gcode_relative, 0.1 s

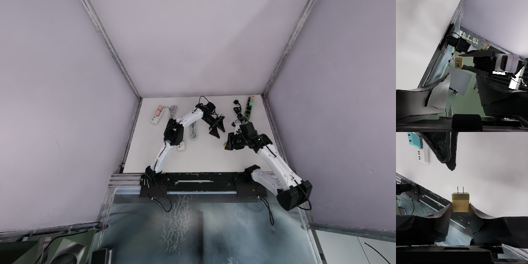R 165 -177 164, 39 48 -79, 30 -88 -38, 41. L 255 -132 171, -60 -76 -25, 12 -39 91, 61. Camera -190 -9 958, 50 3 -86, 0 -100 -4

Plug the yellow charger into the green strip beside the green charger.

T1 G91 G1 X0.1 Y-0.4 Z-0.2 A0.1 B-0.1 C-0.3 S28.3
T2 G91 G1 X0.2 Y0.0 Z0.4 A0.1 B0.0 C0.1 S62.1
